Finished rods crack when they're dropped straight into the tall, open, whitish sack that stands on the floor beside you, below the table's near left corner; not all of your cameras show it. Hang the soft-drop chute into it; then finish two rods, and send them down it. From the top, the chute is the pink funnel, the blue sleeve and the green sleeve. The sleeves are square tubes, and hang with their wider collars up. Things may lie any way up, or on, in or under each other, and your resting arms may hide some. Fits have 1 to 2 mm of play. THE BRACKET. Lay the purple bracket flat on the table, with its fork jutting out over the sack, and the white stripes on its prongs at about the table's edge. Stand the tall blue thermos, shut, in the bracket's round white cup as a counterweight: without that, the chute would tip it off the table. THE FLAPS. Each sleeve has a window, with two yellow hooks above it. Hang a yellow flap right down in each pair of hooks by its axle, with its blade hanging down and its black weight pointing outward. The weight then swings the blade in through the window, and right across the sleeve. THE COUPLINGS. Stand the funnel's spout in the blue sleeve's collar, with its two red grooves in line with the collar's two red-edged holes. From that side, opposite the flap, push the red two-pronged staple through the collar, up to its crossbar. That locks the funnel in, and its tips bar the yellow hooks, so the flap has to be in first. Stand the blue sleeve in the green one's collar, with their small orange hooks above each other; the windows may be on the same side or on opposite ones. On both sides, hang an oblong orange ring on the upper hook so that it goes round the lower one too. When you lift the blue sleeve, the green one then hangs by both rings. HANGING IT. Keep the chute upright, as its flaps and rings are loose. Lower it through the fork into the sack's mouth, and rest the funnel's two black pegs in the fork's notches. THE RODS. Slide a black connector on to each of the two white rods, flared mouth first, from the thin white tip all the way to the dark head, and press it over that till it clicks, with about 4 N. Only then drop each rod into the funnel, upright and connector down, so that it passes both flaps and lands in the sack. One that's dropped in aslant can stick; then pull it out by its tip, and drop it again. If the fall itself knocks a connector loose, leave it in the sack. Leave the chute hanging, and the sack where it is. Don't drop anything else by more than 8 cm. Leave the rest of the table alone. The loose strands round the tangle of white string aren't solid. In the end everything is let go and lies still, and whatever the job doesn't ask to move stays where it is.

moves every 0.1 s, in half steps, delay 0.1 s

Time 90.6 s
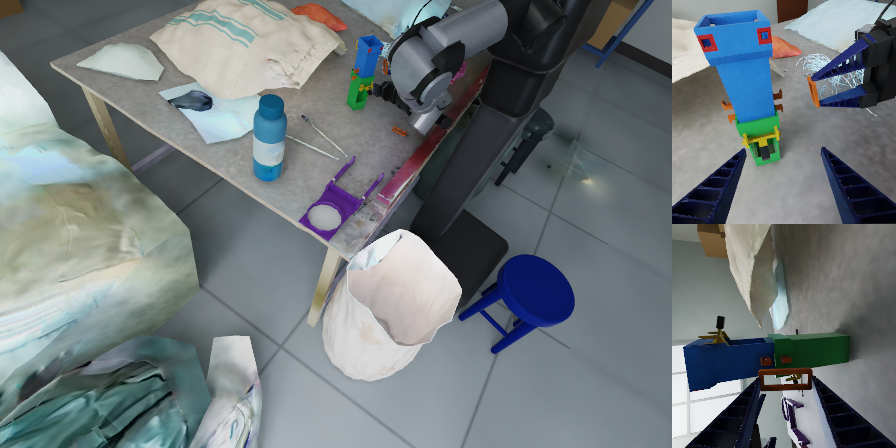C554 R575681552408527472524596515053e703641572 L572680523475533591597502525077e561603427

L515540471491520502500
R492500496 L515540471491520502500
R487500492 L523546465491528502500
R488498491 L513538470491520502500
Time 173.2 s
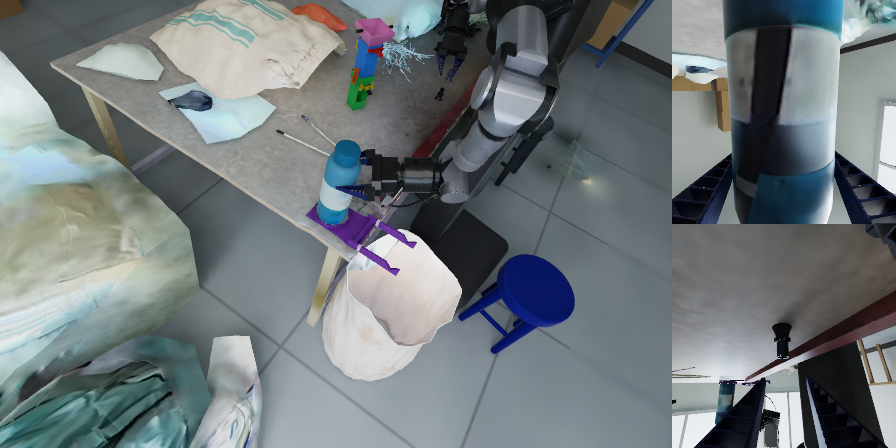C554 R644697576492572431599498487043e697620599 L529674411404529507493501400088e599593397

L500500500500500500515
L500500500499500498512
hold
L503502498
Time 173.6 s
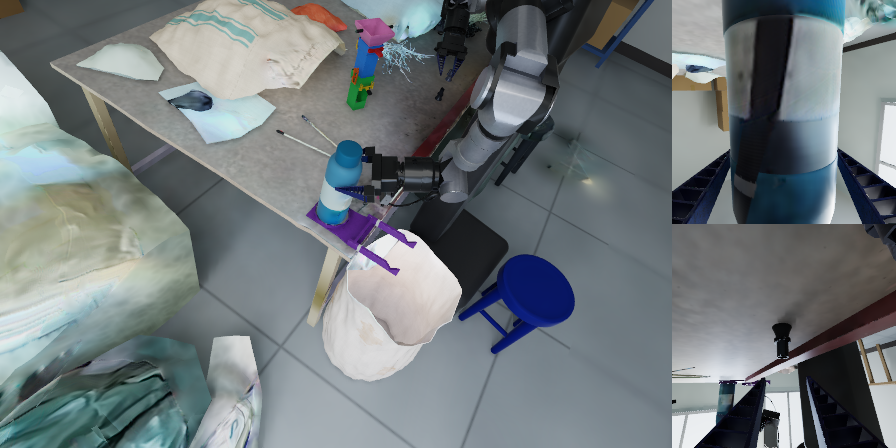C554 R644697576492572431599498487043e697620599 L529673412404528507493501400101e599593397

L502502496
hold
L516496498
L530492497
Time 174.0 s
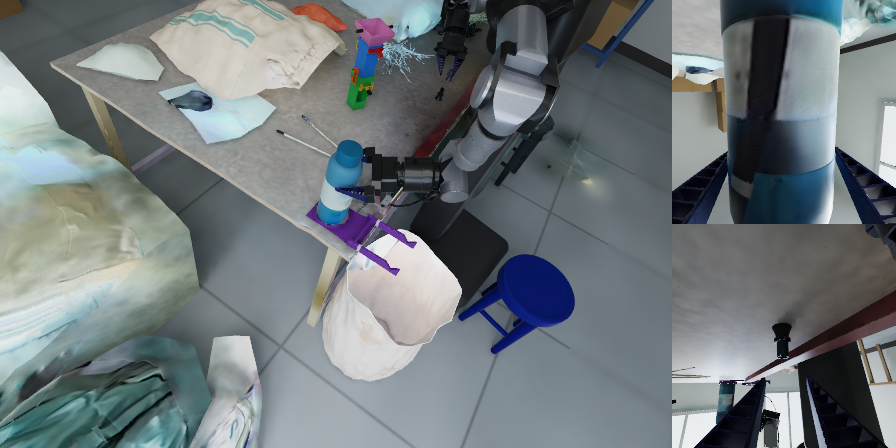C554 R644697576492572431599498487043e697620599 L530673411404529507493501400101e599592397

L546488495
L549488495
L542492496
L533492497
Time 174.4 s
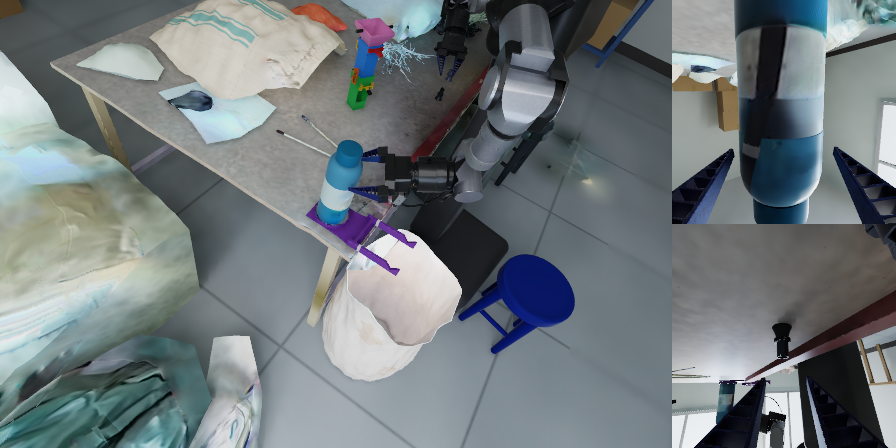C554 R644697576492572431599498487043e697620599 L538671410405529507493500400101e602590396

L529492498
L524494499
L520496500
L517496500
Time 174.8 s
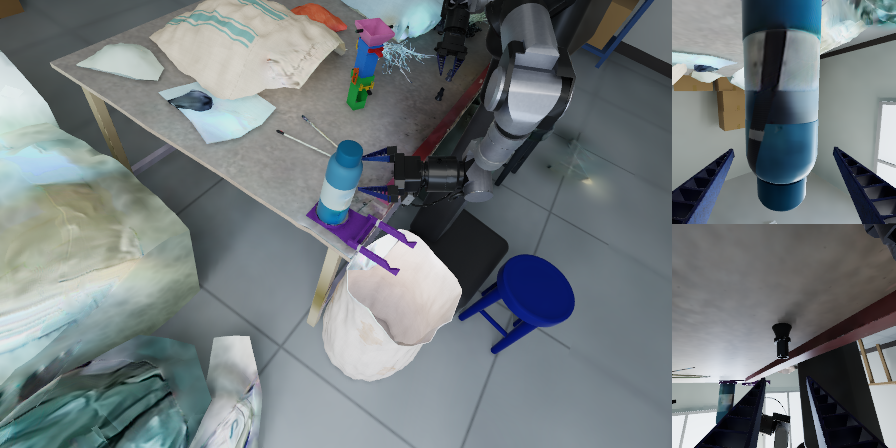C554 R644697576492572431599498487043e697620599 L543670410405529507493500400101e604589395

L514496499
L512498499
L512498499
L512496499
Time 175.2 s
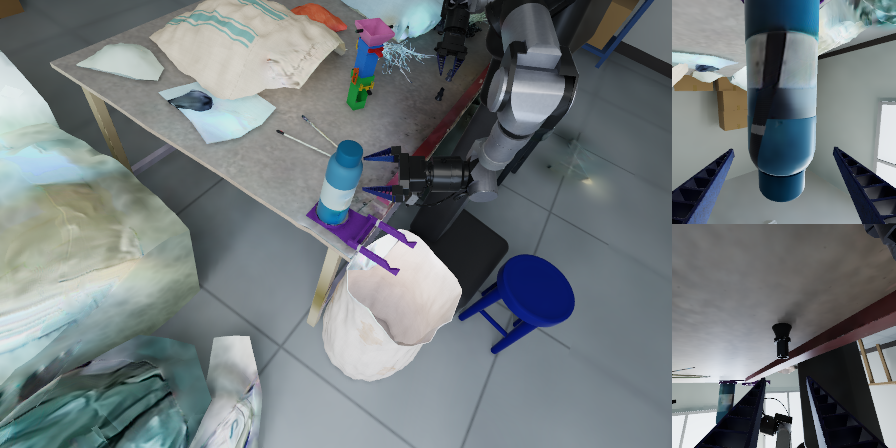C554 R644697576492572431599498487043e697620599 L546669410405529507493500400101e605589395

L513496500
L508498501
L504500499
hold
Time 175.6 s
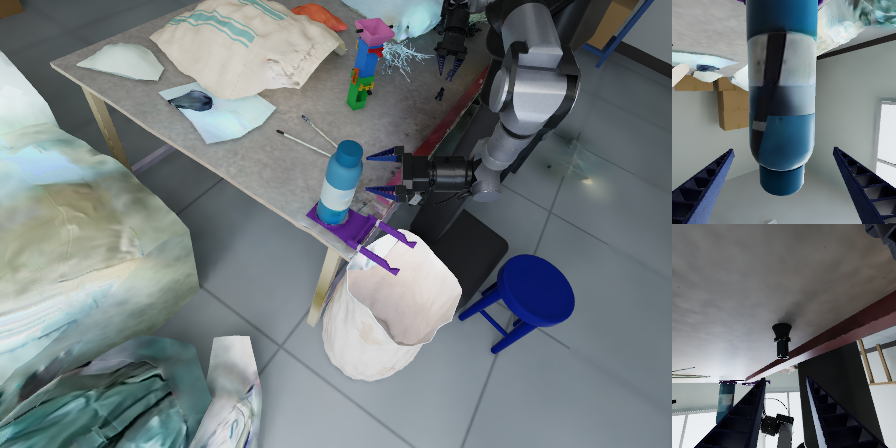C554 R644697576492572431599498487043e697620599 L547668410405529507493500400101e606589395

hold
L527510512509488498500
L552522526516474495500
L541532537524470492500
L519532541526472491500
L501532544524474489500
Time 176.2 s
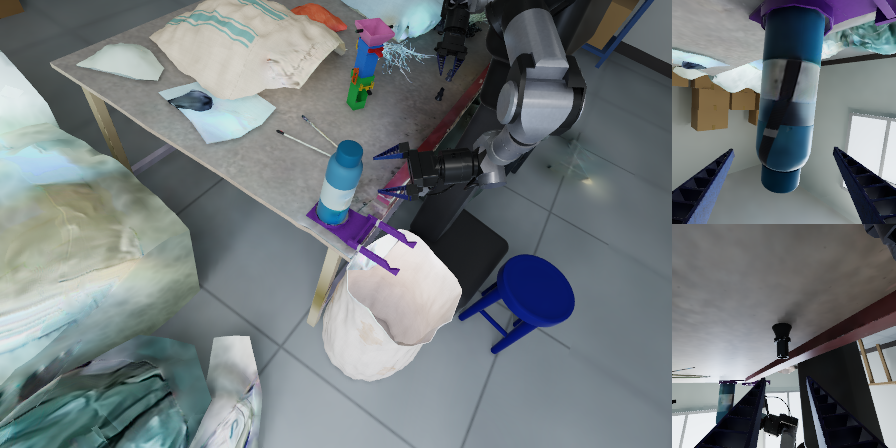C554 R644697576492572431599498487043e697620599 L555673414406533494511512401101e612594395

L491532544525474486500
L481526544524476485500
L474522545525478483500
L465516549524478482500
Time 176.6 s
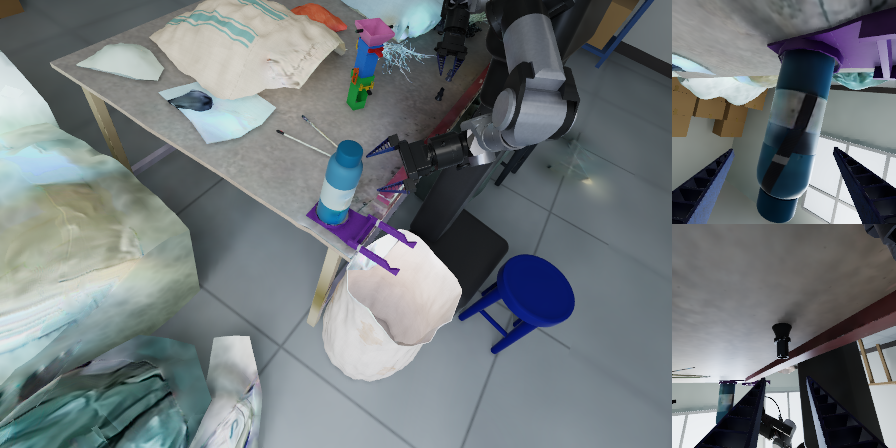C554 R644697576492572431599498487043e697620599 L554681422413546482532525409101e613599396

L457510553523480480500
L452500559523482480500
L449494561521484479500
L450484566523488480500e430492513
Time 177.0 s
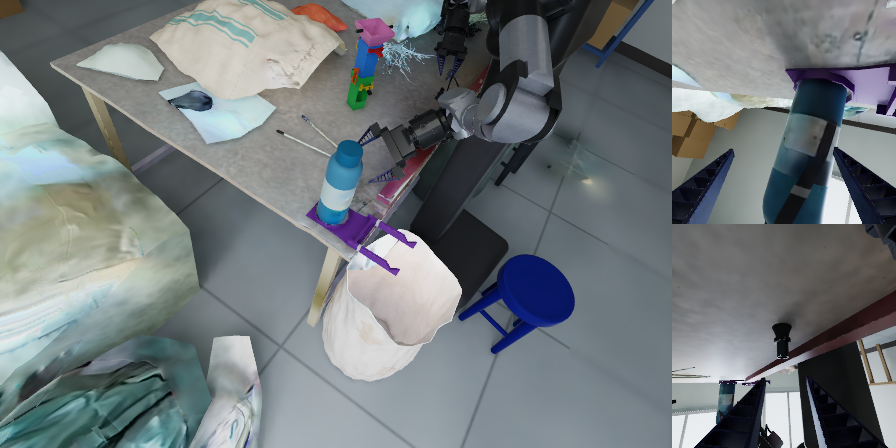C554 R644697576492572431599498487043e697620599 L547684431426564477551531420101e605601398

L451478567521490481500e426486516
L463480551515494486500
L466476551513498488500
L471476557515498484500
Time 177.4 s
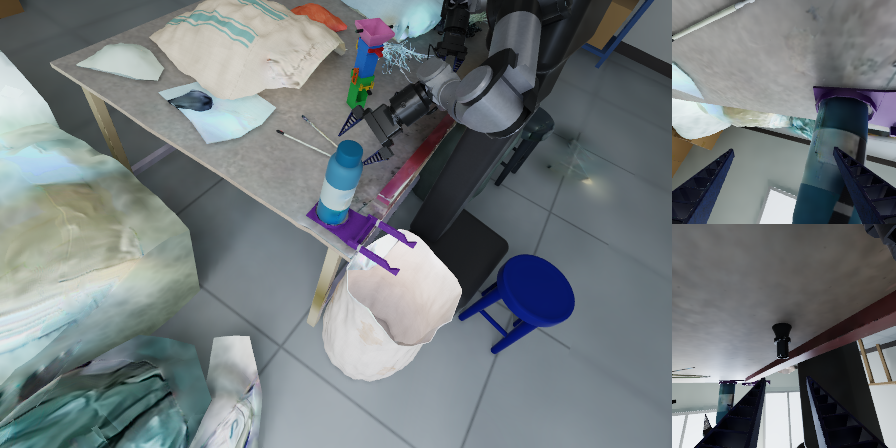C554 R644697576492572431599498487043e697620599 L539682442438576481562532428101e593599401

L466468564518498487500
L472466562515500486500
L474464565515502486500
L475462569515504486500
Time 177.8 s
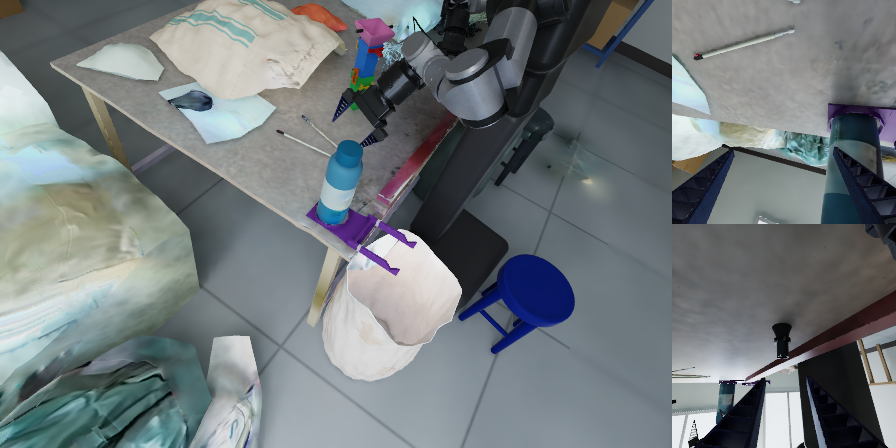C554 R644697576492572431599498487043e697620599 L535677453450586489567531433101e584595404

L481474544510504493500
L482462559510506490500
L490452583514508479500
L479434601518510484500
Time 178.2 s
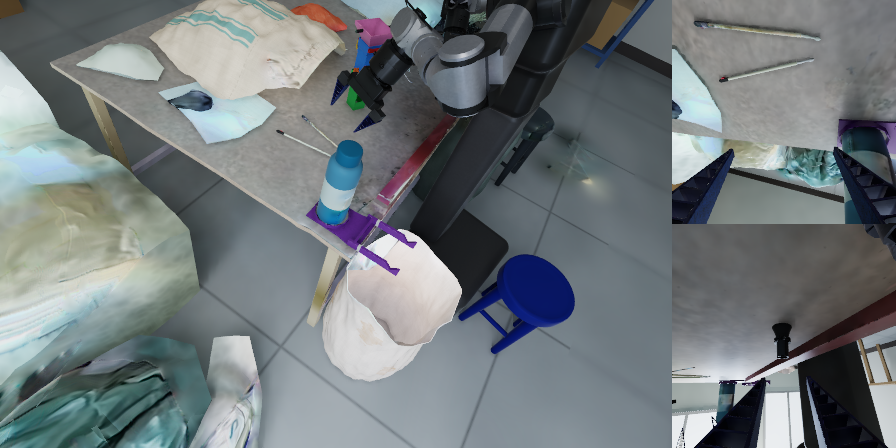C554 R644697576492572431599498487043e697620599 L534671466461592497569528433101e576592408

L489436598515512484500
L496434598511514484500
L502436596511512484500
L508436597509514486500
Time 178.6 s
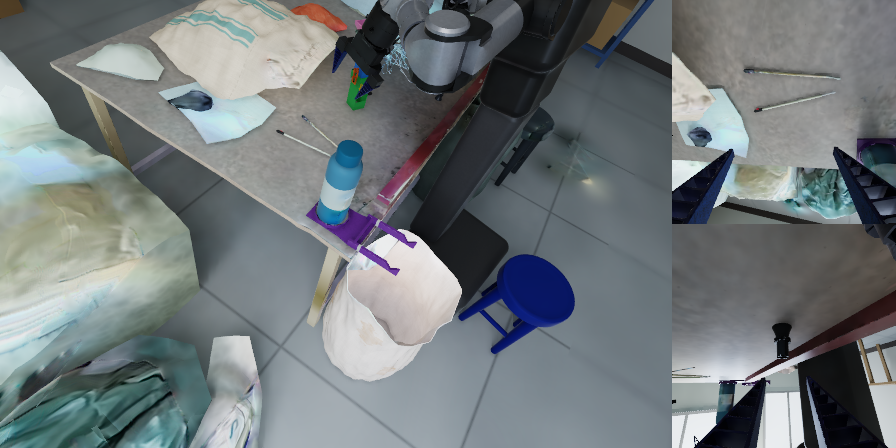C554 R644697576492572431599498487043e697620599 L534658486475596510567525430101e564588418

L514436595506514485500
L520438596505514484500e452488579
L524440597505516484500e457486585
L520448580502512486500
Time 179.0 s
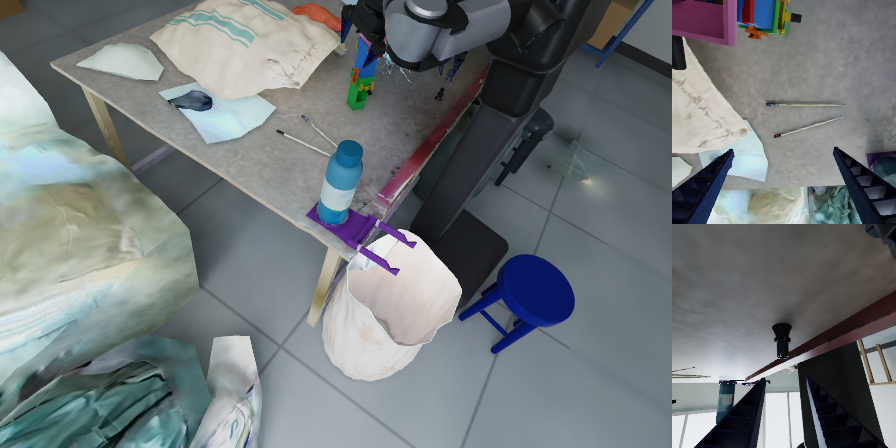C554 R644697576492572431599498487043e697620599 L538646506489598515562519424101e554587433

L521458567502510486500
L522462561500510487500e480482563
L513476538500506493500e488468534
L515478539500506493500
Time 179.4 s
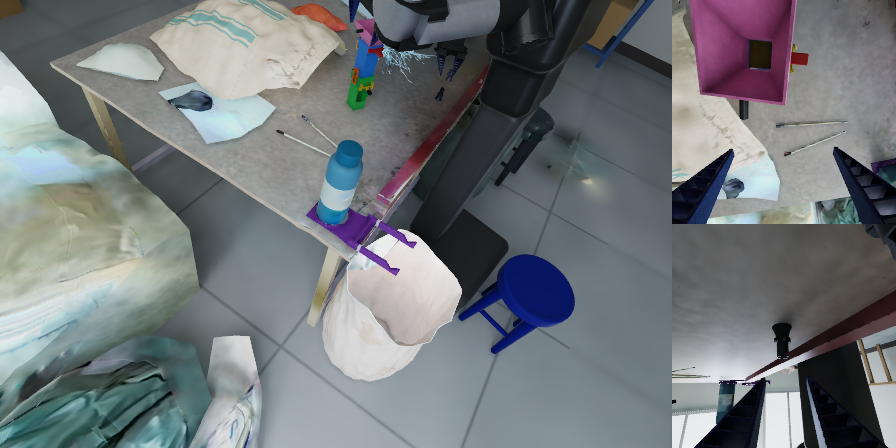C554 R644697576492572431599498487043e697620599 L543638519500599516558513420101e549586448

L523476547499508488500
L525472553500508487500
L517478540498506491500e495470539
L517488532498506491500e497464530
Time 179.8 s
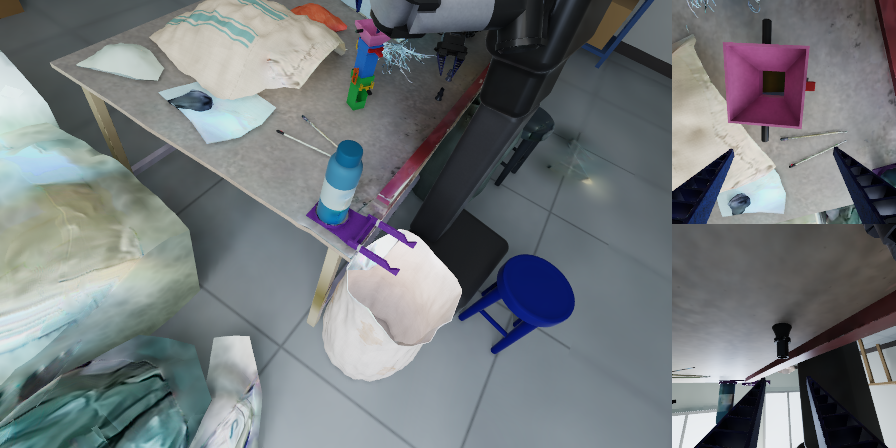C554 R644697576492572431599498487043e697620599 L548634528509598515555508417101e547584458

L512494526498506491500
L515498526500506490500
L513498520500504493500
L509498516498504494500e500476513
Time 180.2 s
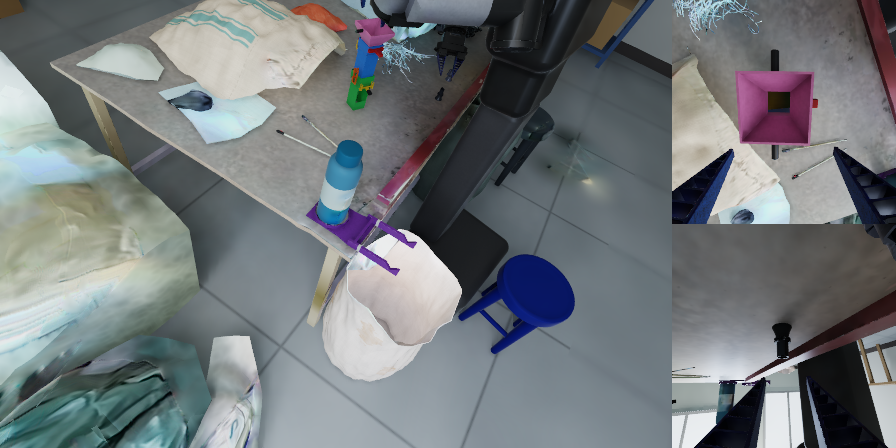C554 R644697576492572431599498487043e697620599 L551633533516598514552504414101e547581463

L508498514499504496500e502472509
L500496510500502497500
L504498509
L507498510500502497500
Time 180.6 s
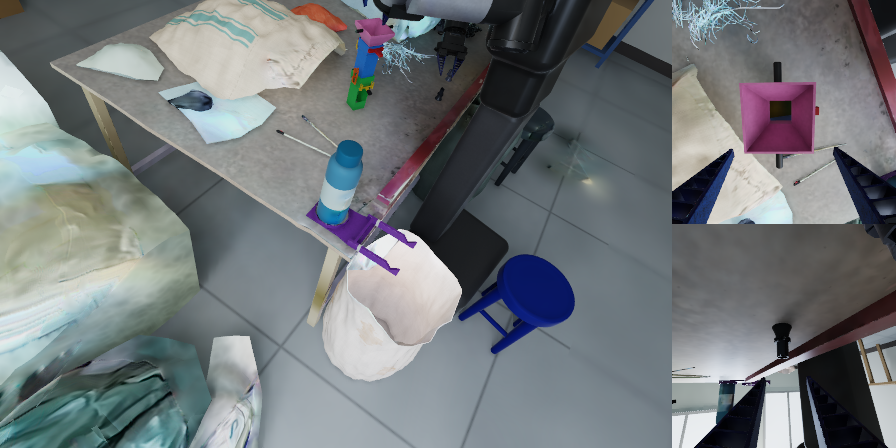C554 R644697576492572431599498487043e697620599 L552633536519597513550502413101e547578466

L507498510499502496500
L506498508e502482509
L504498505e501480502
L496496501
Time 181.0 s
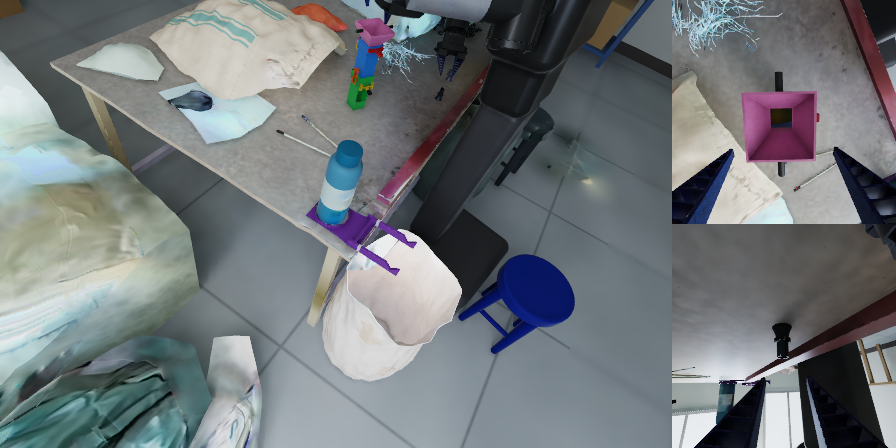C554 R644697576492572431599498487043e697620599 L554633537522597512549500413101e547577467

hold
hold
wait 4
L504524505
L508542507
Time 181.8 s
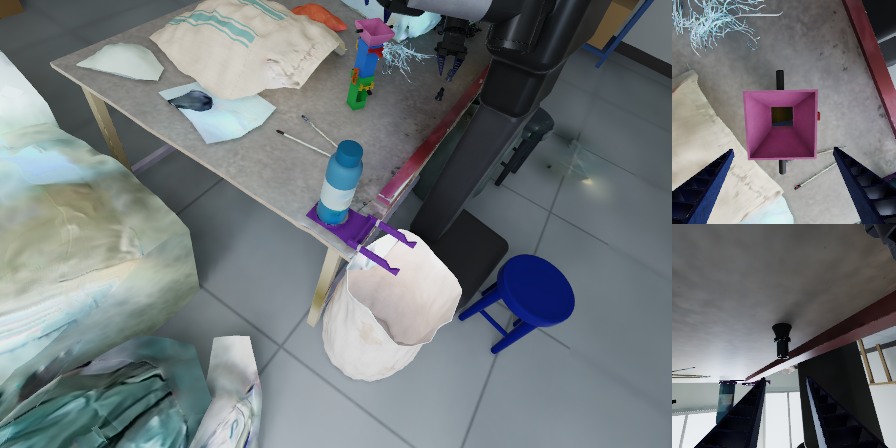C554 R644697576492572431599498487043e697620599 L553633538521597513549501413101e547576467

L511548504
L508538504
L507528502
L506524501
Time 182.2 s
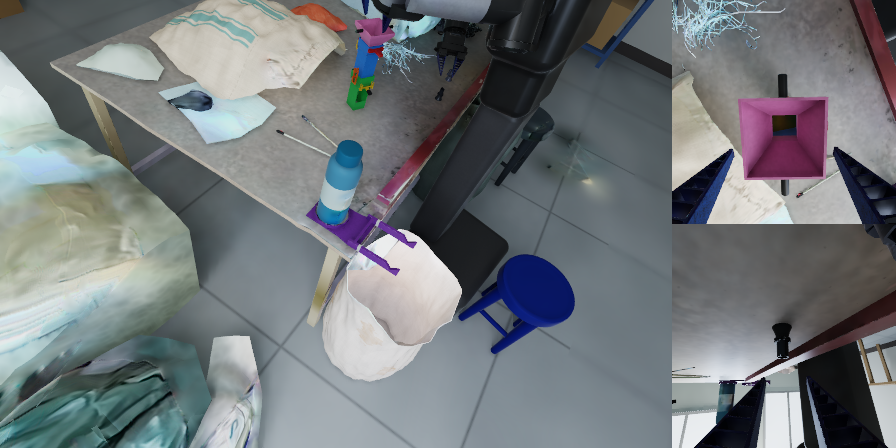C554 R644697576492572431599498487043e697620599 L555641539522597513549501413101e547579468

L506522501
L506520501
L504512502
L503510500
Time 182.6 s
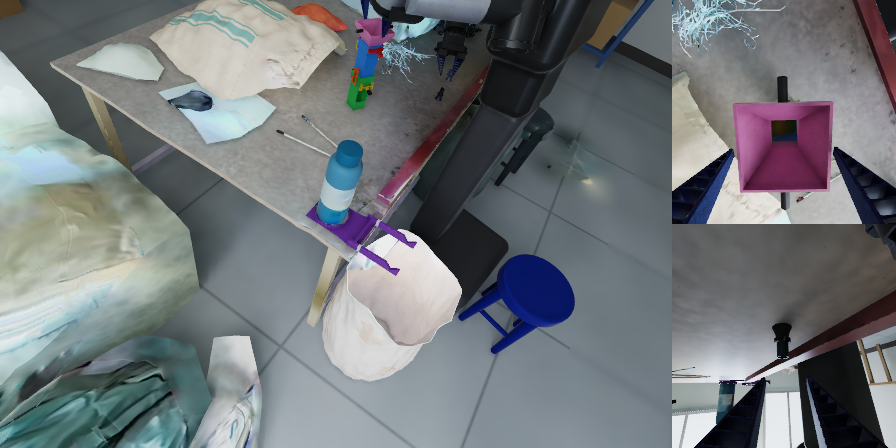C554 R644697576492572431599498487043e697620599 L555644540522597513549501413101e547581468

L503512500
L504514499
L506514501
L504514499
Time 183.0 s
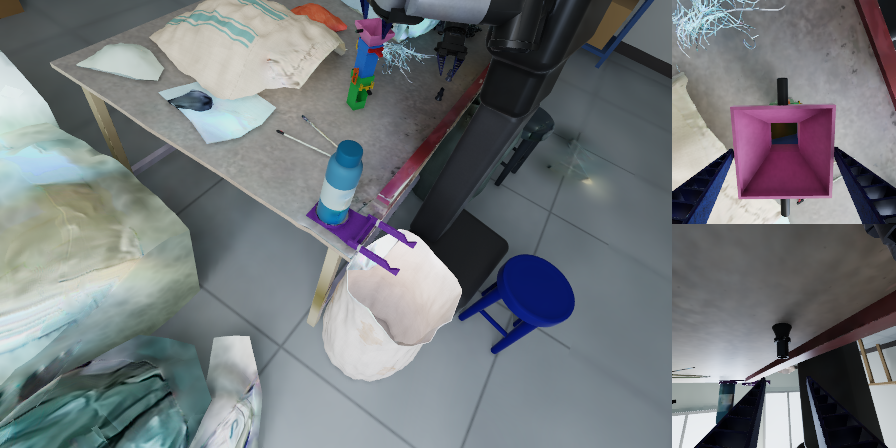C554 R644697576492572431599498487043e697620599 L556646540522597513549501413101e547582468

L503508500500502500460
L502504499500502500460
L502504499500500500460
L502504499500500500460
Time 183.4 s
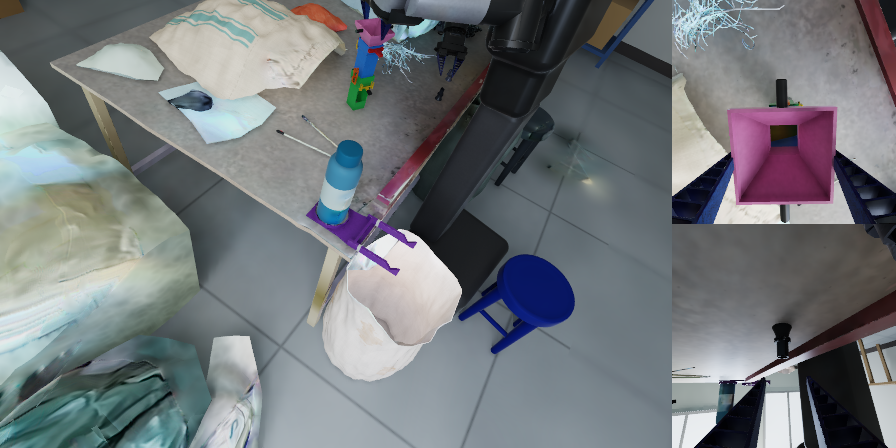C554 R644697576492572431599498487043e697620599 L556647540522597513548501412092e547582468

L500504500500500500460
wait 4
L502496499
L502488499
L500482500
L500476503
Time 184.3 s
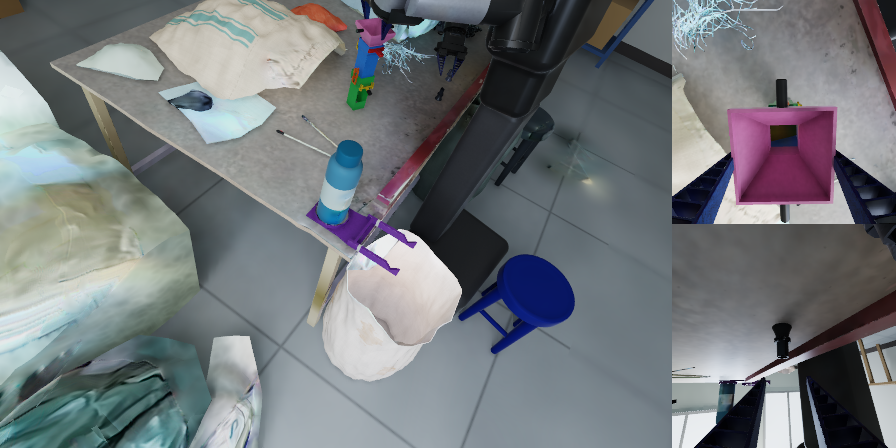C554 R644697576492572431599498487043e697620599 L556646539522597512548500412092e547582468

L500474503
L498474501
L498468501
L498460501
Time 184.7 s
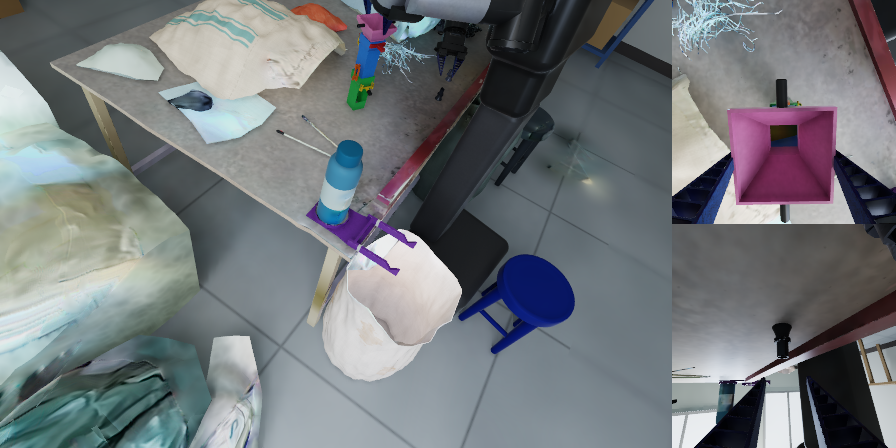C554 R644697576492572431599498487043e697620599 L556642539522597512548500412092e547580468

L498454504
L498454504
L498472504
L498488504e501484502
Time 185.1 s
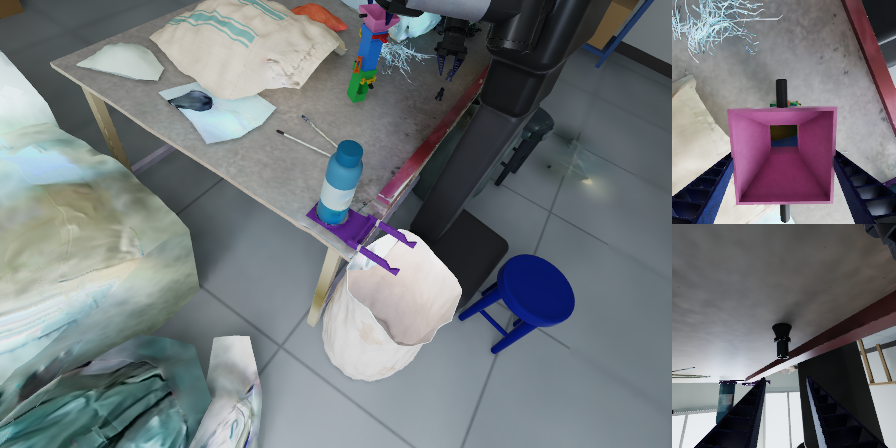C554 R644697576492572431599498487043e697620599 L556635539522597512548500412092e547577469

L500494500e500488500
L498494501
L500496503
L500496503
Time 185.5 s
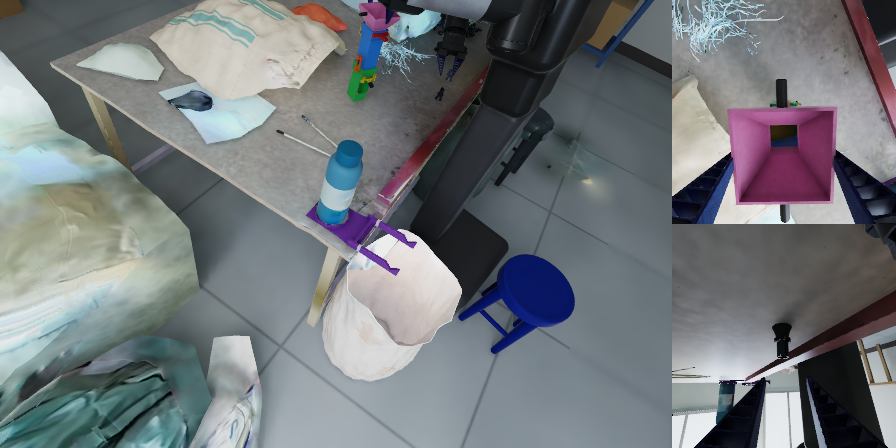C554 R644697576492572431599498487043e697620599 L556634540522597512548500412092e547576469

hold
hold
L494490472500494500490
L486482445500486500490
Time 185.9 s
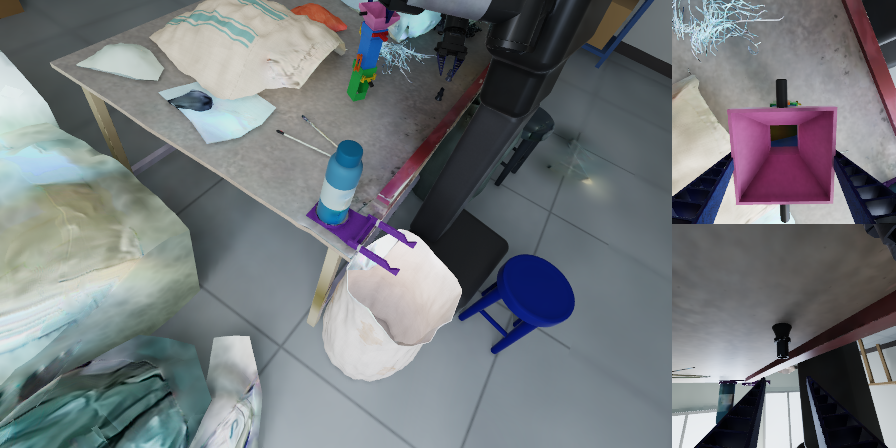C554 R644697576492572431599498487043e697620599 L556633539522597513549501413092e547575467

L485486444500486500490
L485484446500490500490
L480480440499492498490
L480482447500494500490
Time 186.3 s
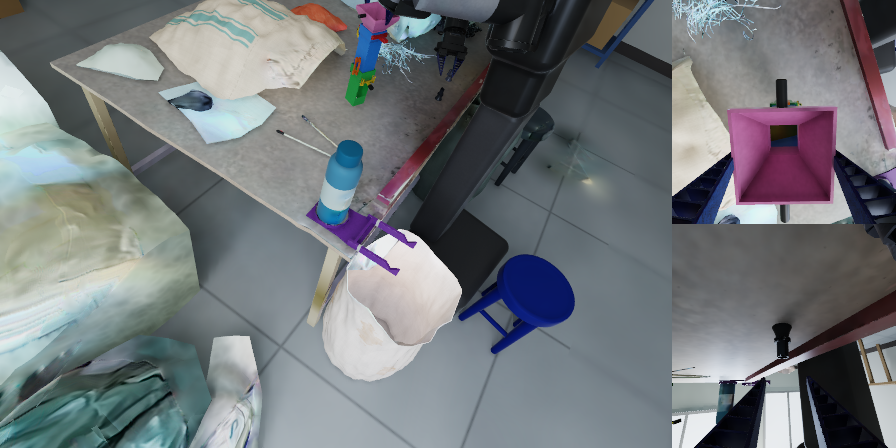C554 R644697576492572431599498487043e697620599 L552629527520597515556501417092e548572456

L479482449500494500490
L475478444500494500490
L477480450
L479480449499496498490
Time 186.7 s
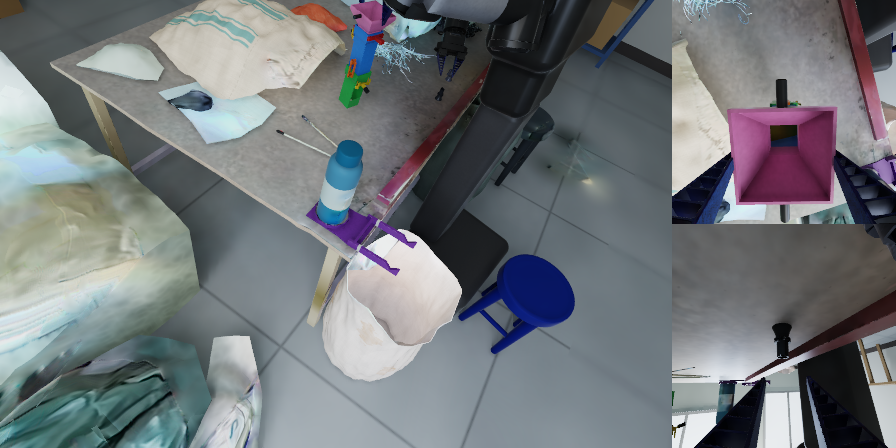C554 R644697576492572431599498487043e697620599 L547625516519597516560501420092e551567445

L477476443499494498490
L476478448500494500490
L480480447500494500490
L480478440500492500490
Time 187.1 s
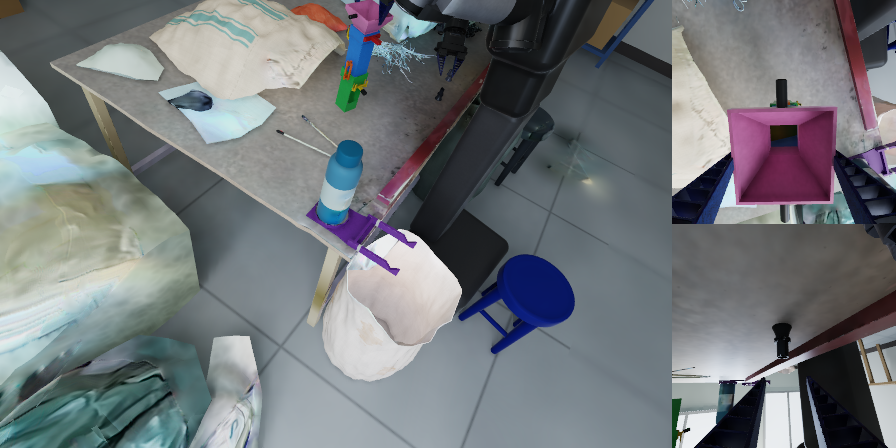C554 R644697576492572431599498487043e697620599 L543620505519597516562501421092e554564437

L482480446500494500490
L485482446502492499490
L487480440500490497490
L489482446500490500490
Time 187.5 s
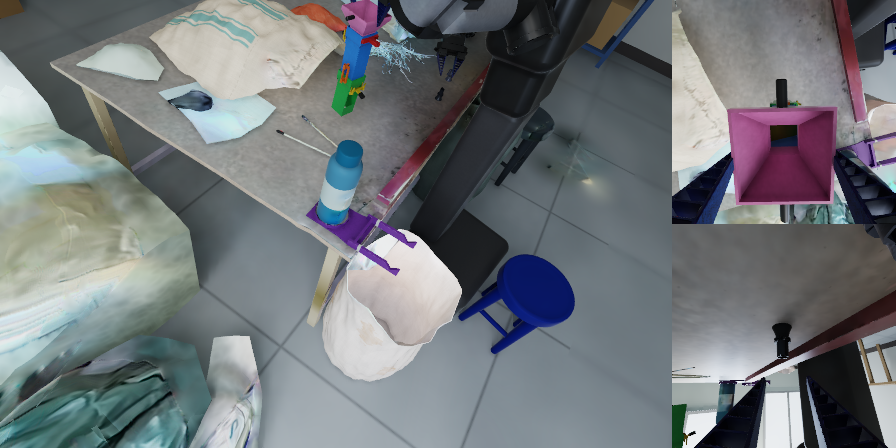C554 R644697576492572431599498487043e697620599 L539615493518597517566501425092e556569430

L496484445500488500490
L500484434499486498490
L500486440499488498490
L510490440499482498490
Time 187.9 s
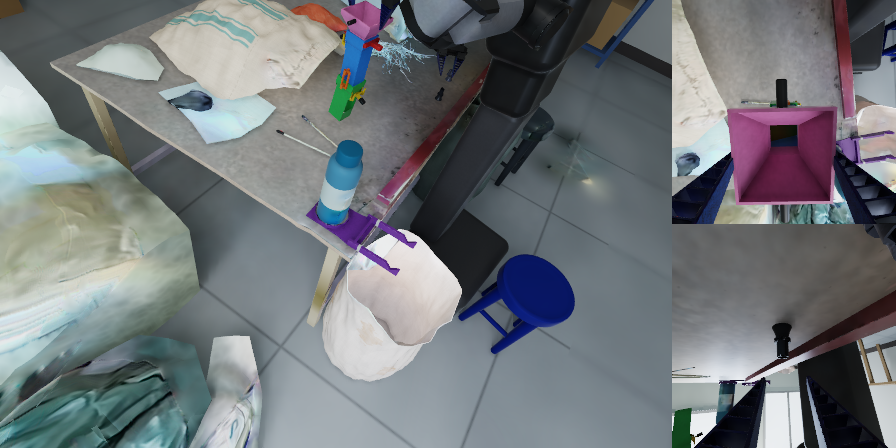C554 R644697576492572431599498487043e697620599 L539611481516597519573501432092e562569422

L520490434499476498490
L519494443499478498490
L526498448500472500490
L535500446500464500490
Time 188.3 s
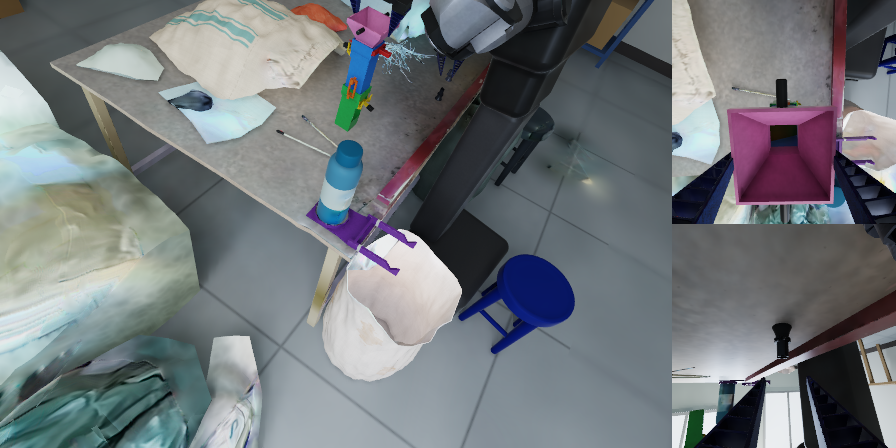C554 R644697576492572431599498487043e697620599 L542609470513597522583501445092e571568413

L540502450498464501490
L542504456497464500490
L541506461499464498490
L539506463500464500490
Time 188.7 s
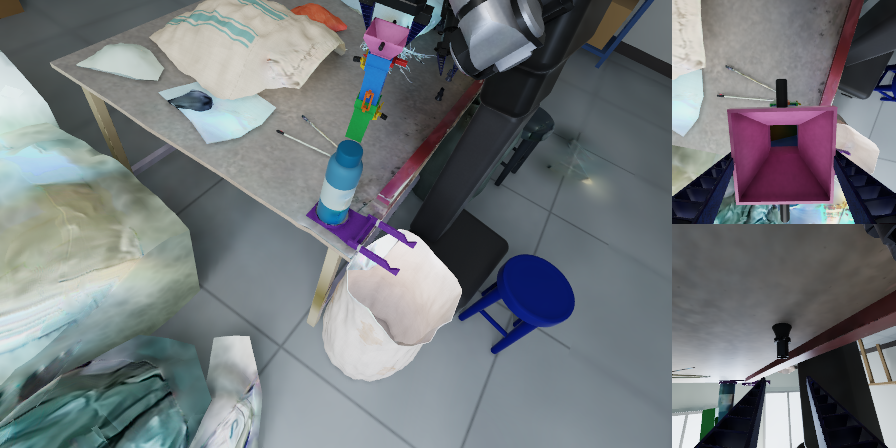C554 R644697576492572431599498487043e697620599 L550610460507597524595501470092e582571403

L539508465500462500490
L539508468500462500490
L539508468499464498490e572496476
L537510469497464500490e577488479
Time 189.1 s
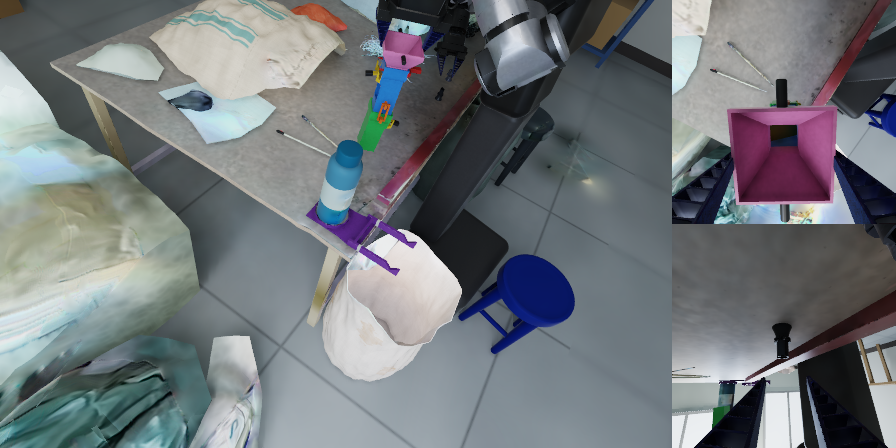C554 R644697576492572431599498487043e697620599 L558611453500597526600501498092e595574398

L536510468497462500490
L534510469500462500490
L533510470500462500490
L534510469500464500490e589482498
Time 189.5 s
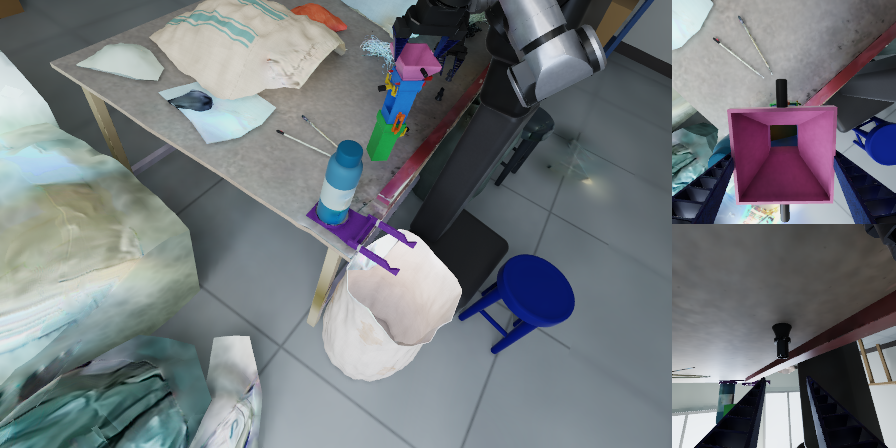C554 R644697576492572431599498487043e697620599 L565613446492597525596501527092e610575394

L532510466499464498490e598472504
L529510463497462500490
L527510467499462498490
L525512466500462500490e580482520
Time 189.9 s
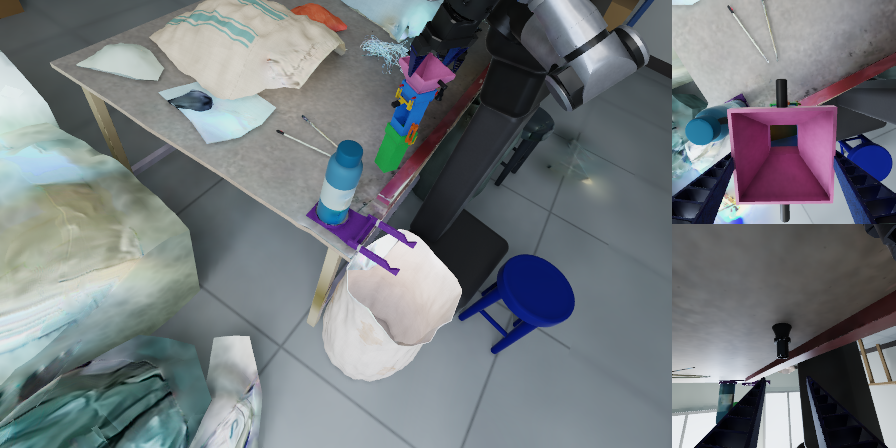C554 R644697576492572431599498487043e697620599 L571615440486597521585501552092e627573395

L522512463500462500490e587474525
L523512460499460498490
L520512460499460498490
L518512461499462498490e563476533
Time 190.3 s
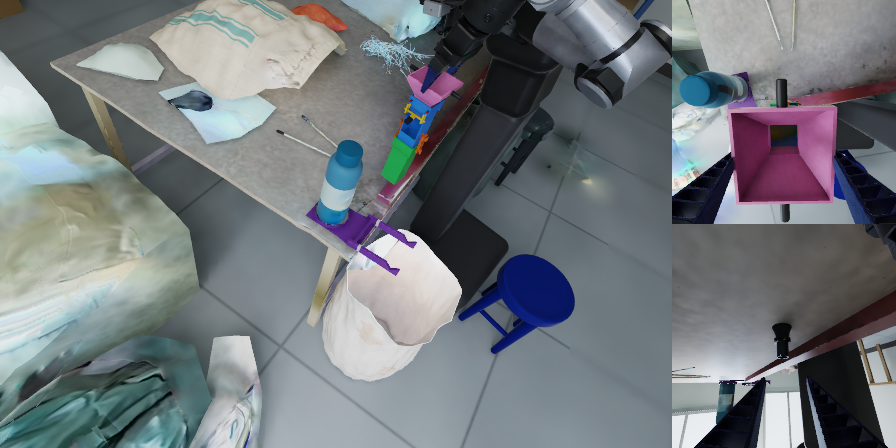C554 R644697576492572431599498487043e697620599 L576617432480597517567501574092e642570399

L515512461500462500490e562464538
L517512457499462498490
L513512458499462498490
L510512457500460500490
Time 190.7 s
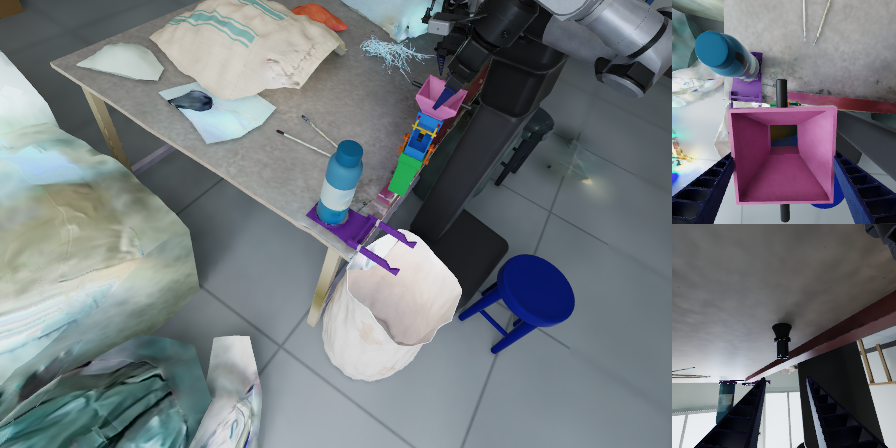C554 R644697576492572431599498487043e697620599 L579619423476597510544501590092e653567406

L509510458500460500490e531476527
L507510457502462499490e525472526
L507510457499464498490
L506510465500470500490
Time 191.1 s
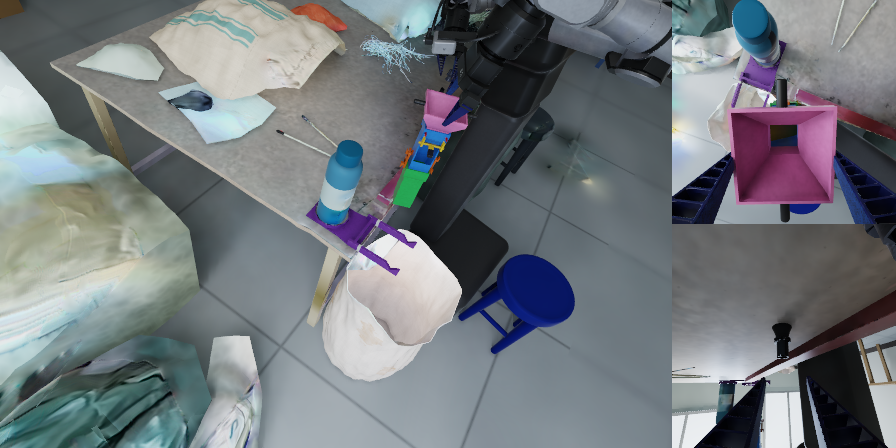C554 R644697576492572431599498487043e697620599 L580621415474597503517501599092e658564410

L505508474500478500490
L502504483500486500490
L502502486500488500490
L501504484500486500490
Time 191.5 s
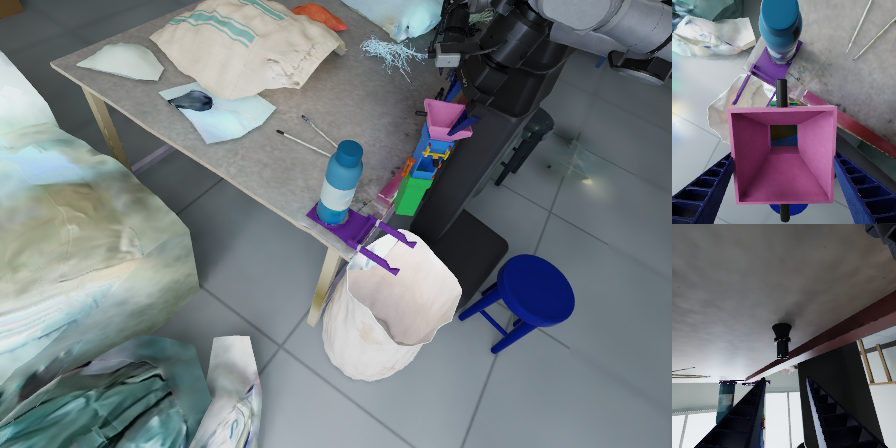C554 R644697576492572431599498487043e697620599 L581623410474597500502501600092e659564411

L501504484499488498490
L502502486499490498490
L500502487500490500490
L502504489500490500490
